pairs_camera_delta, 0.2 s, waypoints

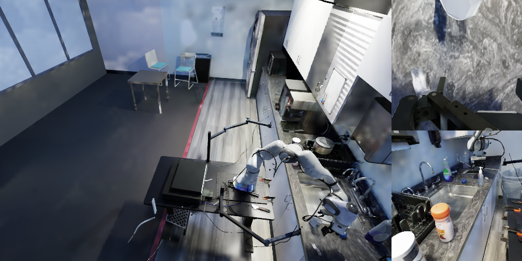R 936 728 1372, 3 79 62, 100 -4 1, 87. Camera 1500, 0 -79 -61

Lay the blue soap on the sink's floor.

position x=+40 y=+0 z=+9 rotation rx=-0.5 ry=+2.1 rz=+3.7
